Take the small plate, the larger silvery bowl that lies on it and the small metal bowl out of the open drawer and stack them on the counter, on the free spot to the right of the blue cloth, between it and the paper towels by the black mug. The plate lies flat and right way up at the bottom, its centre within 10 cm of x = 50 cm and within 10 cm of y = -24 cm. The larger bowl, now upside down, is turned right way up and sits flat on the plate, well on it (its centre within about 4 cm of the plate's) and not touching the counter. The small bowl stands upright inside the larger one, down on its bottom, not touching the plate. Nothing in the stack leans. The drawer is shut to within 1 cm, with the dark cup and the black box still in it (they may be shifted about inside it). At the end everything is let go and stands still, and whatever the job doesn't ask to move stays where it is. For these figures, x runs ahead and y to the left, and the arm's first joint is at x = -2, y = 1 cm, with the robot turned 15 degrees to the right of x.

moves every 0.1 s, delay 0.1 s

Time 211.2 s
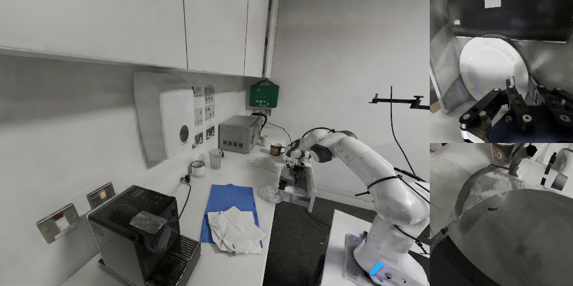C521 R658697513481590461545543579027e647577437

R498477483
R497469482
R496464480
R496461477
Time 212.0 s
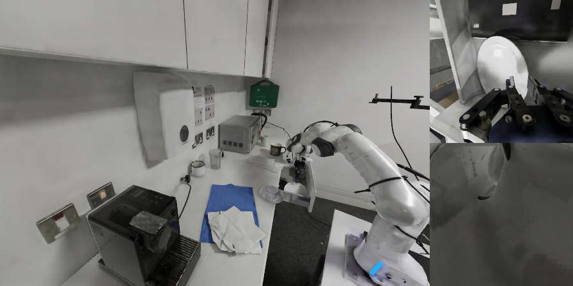C521 R656684511480591462544543579027e645568433

R498482474495500503500
R499491479497500502500
R500494481
R500495483498500502473
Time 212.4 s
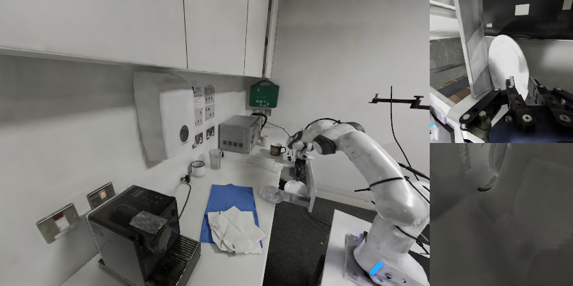C521 R655680508478589459543546578027e646565432

R499494484498500502473
R499495485499500502476
R500496487499500501485
R502499490499500501494
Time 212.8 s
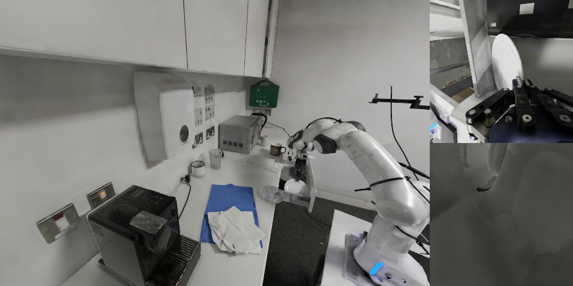C521 R654678506477588458543547577005e645563431

R502503493500500500495
R502507496500500500495
R502508498
R501509499
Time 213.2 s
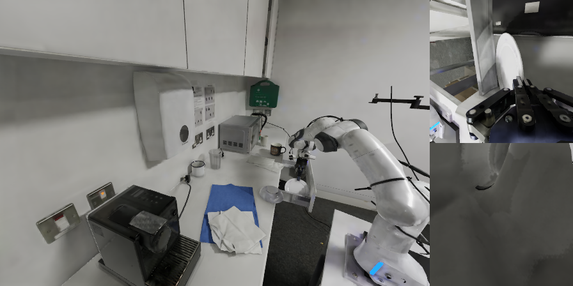C521 R654676505476588458542548577004e645560430

R501509499
R501509499
R501509499
R501509499
R501509499
R501509499
R501509499
R501509499
R501509499
R501509499
R501509499
R501509499
R501509499
R500509499
R500509499
R499495500
R498481502
R496458501
R494436501499501500496
R492419501
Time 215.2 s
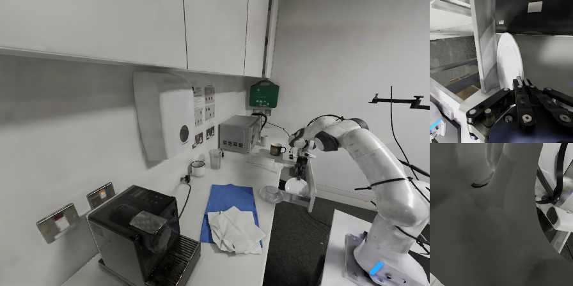C521 R654672504477588458541548577004e645558428

R491410502500504500496
R489412499500506501496
R488417495500508501496
R483427484499513503496
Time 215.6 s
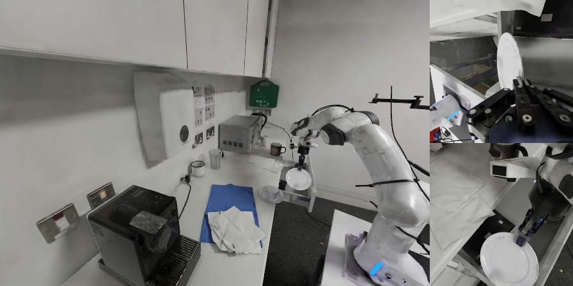C521 R651649502475587457541550576004e646548421

R480435475498517504496
R474445466496521507496
R469452462496524509496
R463462467496527511496
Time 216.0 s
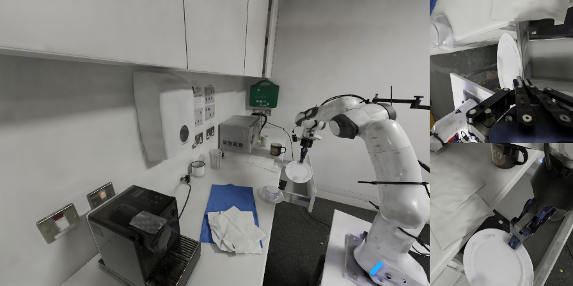C521 R646632494466584458549554568004e649537411

R459470474496529512496
R457481486497530511496
R457489495497530511496
R457494501496530511496
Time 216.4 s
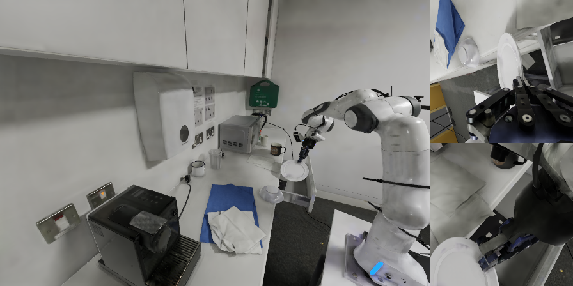C521 R634626483448577462557564552004e653528400

R458495505496531511496
R459494507496531510496
R459492508496531510496
R459489509496530511496
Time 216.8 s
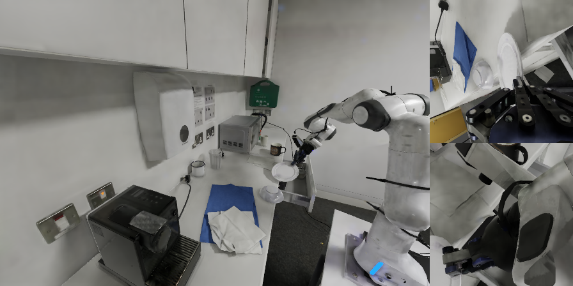C521 R622630479432568473561573532004e655525394

R459488509496530511496
R460493509497530511496
R462497508497528510496
R471496510498523508496
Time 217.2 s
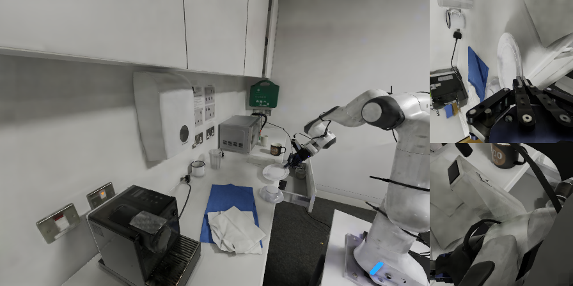C521 R608633477421560488559580513004e656522388

R477498511498518506496
R483497516499516505496
R486496519500514504496
R488495521501512503496
